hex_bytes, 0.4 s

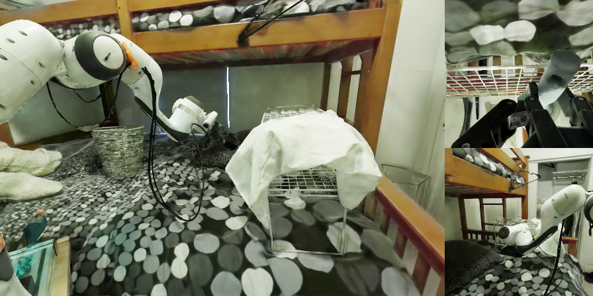R 79 287 918, 82 57 -11, 17 -5 98, 24. Camera 514, -1 29 96, 100 4 0

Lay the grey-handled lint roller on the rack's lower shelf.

6BA7959E58397F0839FFF
